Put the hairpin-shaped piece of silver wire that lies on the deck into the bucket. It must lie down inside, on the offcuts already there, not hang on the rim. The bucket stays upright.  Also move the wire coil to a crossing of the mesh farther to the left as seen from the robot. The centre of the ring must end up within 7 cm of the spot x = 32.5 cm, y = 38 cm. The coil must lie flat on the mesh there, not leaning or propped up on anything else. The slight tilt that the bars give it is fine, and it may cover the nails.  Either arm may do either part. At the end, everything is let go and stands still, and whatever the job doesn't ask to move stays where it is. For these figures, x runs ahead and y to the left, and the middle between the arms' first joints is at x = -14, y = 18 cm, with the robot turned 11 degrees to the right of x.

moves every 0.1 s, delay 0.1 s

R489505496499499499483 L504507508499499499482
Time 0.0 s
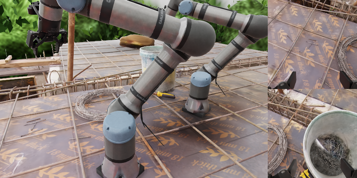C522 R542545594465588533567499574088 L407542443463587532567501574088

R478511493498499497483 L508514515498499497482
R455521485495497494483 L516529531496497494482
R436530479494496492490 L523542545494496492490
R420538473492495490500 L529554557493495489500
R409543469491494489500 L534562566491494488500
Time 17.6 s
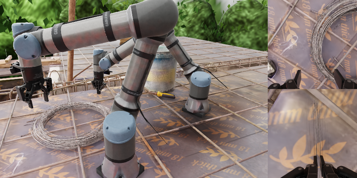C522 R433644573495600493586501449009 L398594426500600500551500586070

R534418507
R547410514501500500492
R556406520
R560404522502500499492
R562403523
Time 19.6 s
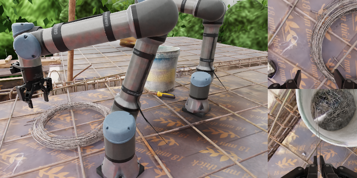C522 R512551603498600498586501449009 L398594426500600500551500586070

R609502541
R606503540
R589503533501500499492
R573502527
R550502518
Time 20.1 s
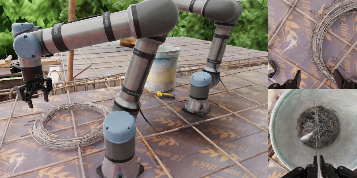C522 R544552615499600500586501450009 L398594426500600500551500586070

R531501511
R517501506
R508501503
R503501501
R501501501
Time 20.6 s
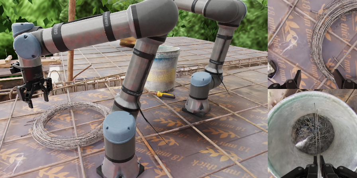C522 R554552619499600500586501450009 L398594426500600500551500586070

hold
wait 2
R500512500
R500524500
R500545500
R500562500
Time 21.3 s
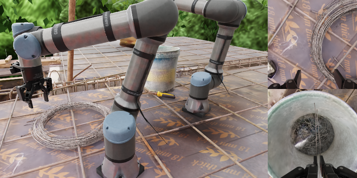C522 R554554619500600500586500450009 L398594426500600500551500586070

R500576500
R501585500
R501590499
R501592499
R501594498
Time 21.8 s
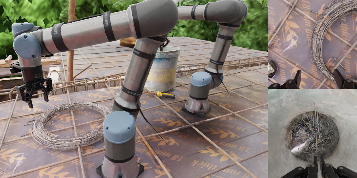C522 R554577619500600500586500450009 L398594426500600500551500586070

R501595498
R501593498
R501591498
R501579498
R500567499
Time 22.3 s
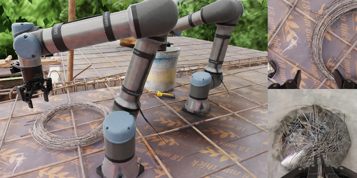C522 R554605619500600500586500450009 L398594426500600500551500586070

R500554499
R500545499
R500531500
R500520500
R499511500
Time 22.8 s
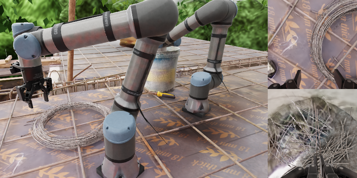C522 R554621618500600500586500450009 L398594426500600500551500586070

R499505500
R499502500
hold
hold
R500499500501500500527
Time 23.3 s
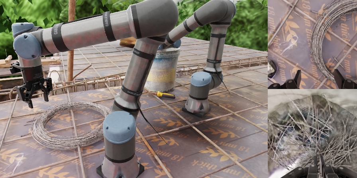C522 R554623619500600500586500450009 L398594426500600500551500586070

R500498500501500500527
R500497500501500500527
R500495500501500500527
R500485500500500500515
R500475500
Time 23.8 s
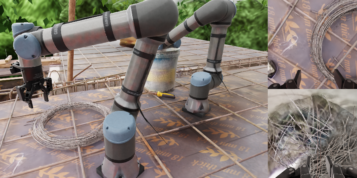C522 R554622618500600501586501450035 L398594426500600500551500586070

R500453500
R499434501
R499416500500500500540
R499403500500500500540
R500396500500500500540
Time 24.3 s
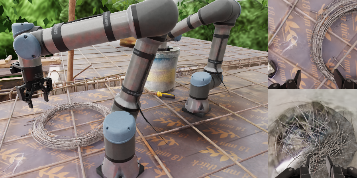C522 R554608619500600501586500450036 L398594426500600500551500586070

R500392500500500500540
R501390499500500500529
R501389499500500500515
R501393499
R501397499
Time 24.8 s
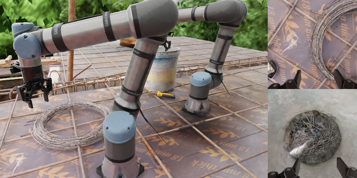C522 R554576619500600501586500450078 L398594426500600500551500586070

R501414499
R501429499
R501453499
R501471500
R500484500
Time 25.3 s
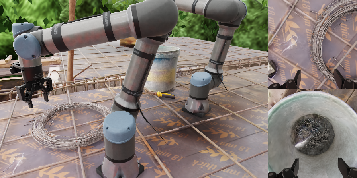C522 R554552619500600501586501450080 L398594426500600500551500586070

R500492500
R500496500
hold
hold
hold
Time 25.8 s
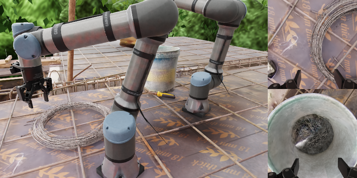C522 R554549619500600501586500450080 L398594426500600500551500586070

hold
hold
hold
hold
hold
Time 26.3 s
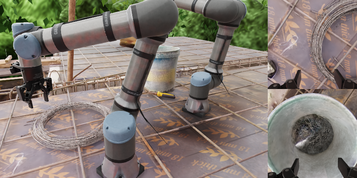C522 R554549619500600501586500450080 L398594426500600500551500586070

hold
hold
hold
hold
hold
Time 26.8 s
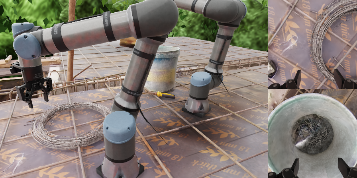C522 R554549619500600501586500450080 L398594426500600500551500586070

hold
hold
hold
hold
hold
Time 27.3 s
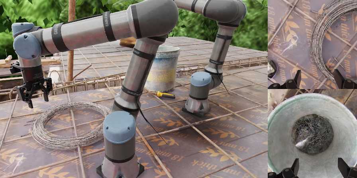C522 R554549619500600501586500450080 L398594426500600500551500586070

done
